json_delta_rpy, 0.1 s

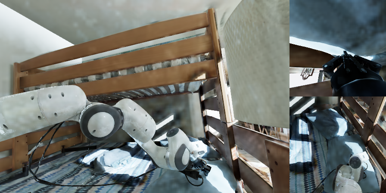R 849 264 118, 61 20 -77, -31 95 0, 0. Camera 377 -393 502, 24 97 10, 97 -23 -9

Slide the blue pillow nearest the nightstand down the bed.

{"arm": {"position": {"x": -10.7, "y": -4.0, "z": -2.1}, "rotation": {"roll": -0.2, "pitch": 0.6, "yaw": 0.3}}}
